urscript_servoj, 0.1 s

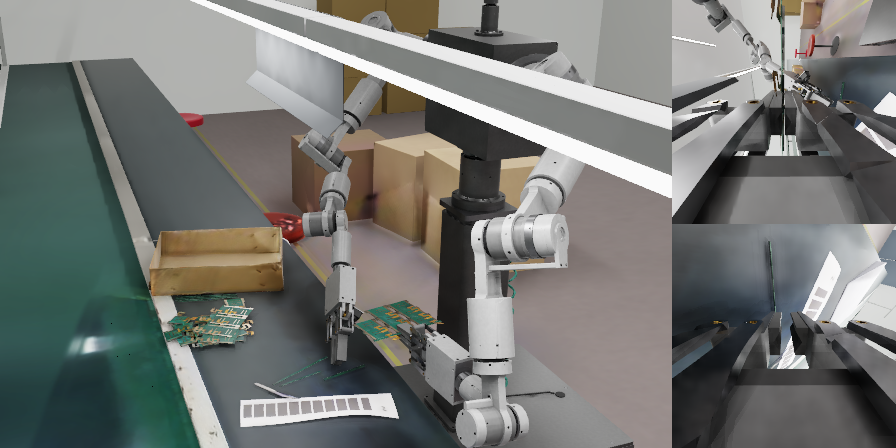R joints 145 -103 -148 -41 51 28 -124, 400 220 39, 29 72 -64, -16 69 71, 11. L joints 37 42 72 -52 112 113 -100, 325 397 172, 10 -100 0, -1 0 -100, 2. Camera 934 1677 917, -32 -88 -34, -94 34 0
servoj([2.5243, -1.8037, -2.5844, -0.7095, 0.8829, 0.4914, -2.1693]) # right
rq_move(219) # right
servoj([0.6435, 0.7352, 1.2486, -0.9150, 1.9628, 1.9643, -1.7420]) # left
rq_move(248) # left

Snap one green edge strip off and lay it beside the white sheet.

servoj([2.4996, -1.7836, -2.5455, -0.7493, 0.8524, 0.5223, -2.1700]) # right
rq_move(208) # right
rq_move(255) # left
